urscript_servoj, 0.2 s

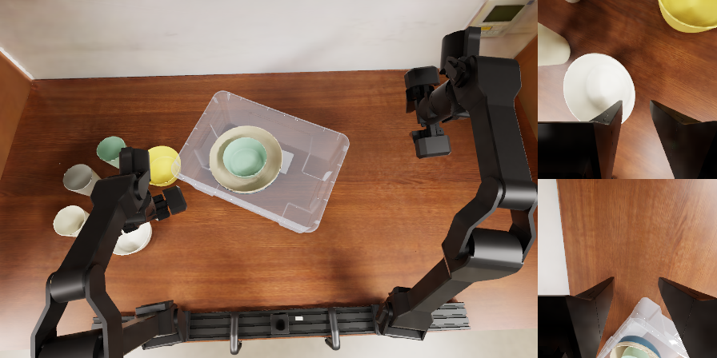R joints -9 111 109 -72 0 77, 424 -313 215, 29 -5 -96, -96 -8 -28, 50. L joints 8 86 51 -50 -15 -16, 248 326 82, 5 26 -96, 43 -88 -22, 31. Camera 66 28 794, 36 -1 -93, -3 -100 0
servoj([-0.1519, 1.9369, 1.9107, -1.2535, 0.0062, 1.3431]) # right
rq_move(108) # right
servoj([0.1413, 1.5008, 0.8919, -0.8732, -0.2542, -0.2830]) # left
rq_move(163) # left

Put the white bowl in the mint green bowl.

rq_move(109) # right
servoj([0.1475, 1.5116, 0.8808, -0.8532, -0.2506, -0.2831]) # left
rq_move(160) # left
